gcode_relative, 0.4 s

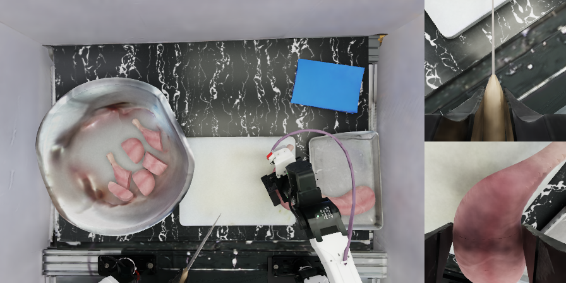R 309 -221 85, 23 12 -97, 48 -88 1, 78. L 26 92 105, 65 -42 -64, -54 -84 0, 20. Camera 455 0 852, -2 1 -100, 0 -100 -1

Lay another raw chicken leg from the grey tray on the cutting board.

T1 G91 G1 X-9.2 Y30.1 Z-9.2 A0.4 B-0.1 C16.5 S37.7
T2 G91 G1 X0.0 Y0.0 Z0.0 A0.0 B0.0 C0.0 S0.0
